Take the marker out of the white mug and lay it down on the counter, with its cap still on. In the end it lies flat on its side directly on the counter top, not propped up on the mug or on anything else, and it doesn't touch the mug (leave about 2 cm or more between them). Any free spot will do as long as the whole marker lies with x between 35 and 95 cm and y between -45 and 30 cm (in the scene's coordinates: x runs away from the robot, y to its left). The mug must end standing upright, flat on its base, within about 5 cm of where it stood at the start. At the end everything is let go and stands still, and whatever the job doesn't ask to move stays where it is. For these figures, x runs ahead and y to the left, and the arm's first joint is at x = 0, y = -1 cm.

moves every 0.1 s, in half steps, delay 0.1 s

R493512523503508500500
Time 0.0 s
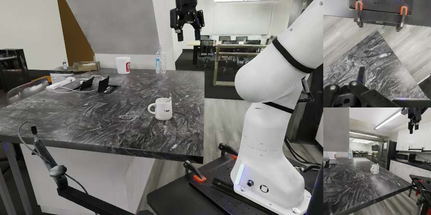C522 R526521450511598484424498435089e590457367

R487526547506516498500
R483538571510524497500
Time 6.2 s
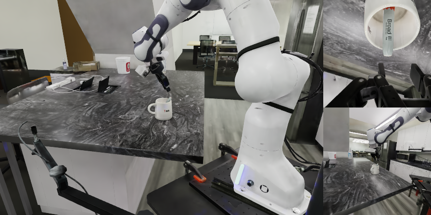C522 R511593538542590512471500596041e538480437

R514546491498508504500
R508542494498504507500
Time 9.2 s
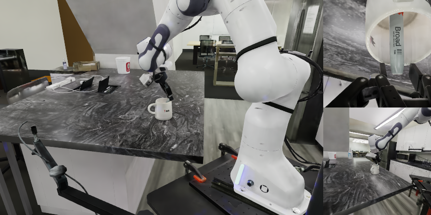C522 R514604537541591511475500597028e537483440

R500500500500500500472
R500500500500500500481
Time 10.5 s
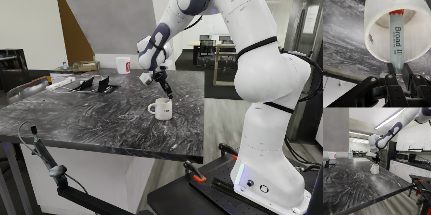C522 R514600538540591511474500597018e539481439

R549354504492502522490
R550350498491502528490
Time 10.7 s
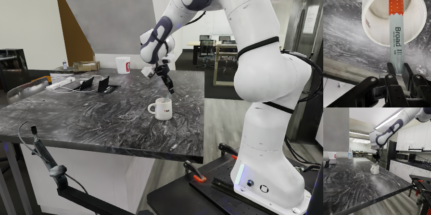C522 R517589540535593510475499597018e543477436

R538396490492500522490
R523444484493500511490
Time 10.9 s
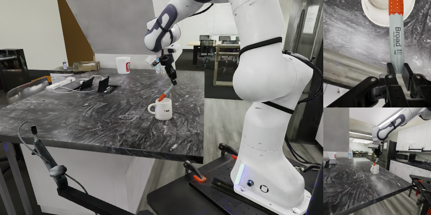C522 R521578542528596509475498597018e548472433

R508486481494500502490
R496510483
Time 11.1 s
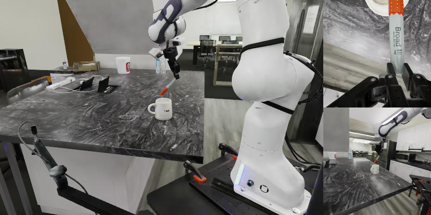C522 R522575541526596508475498597018e550470432

R494514487
R499508493
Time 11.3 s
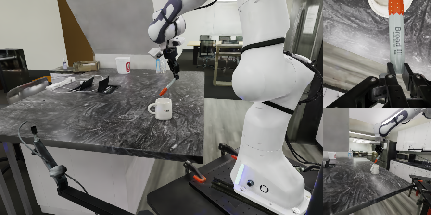C522 R522576539526596508474500597018e550470431

R502504499
hold
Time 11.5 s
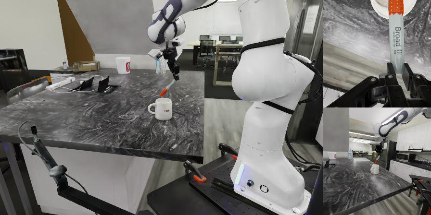C522 R522576539527596507474500597018e550470431

R501502504
R499500506
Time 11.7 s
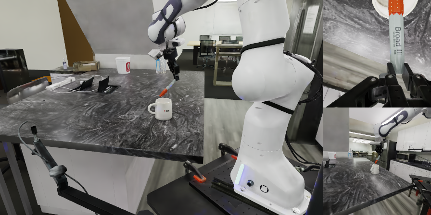C522 R522576538527596506474501597018e550470431

R499500506
R499498506
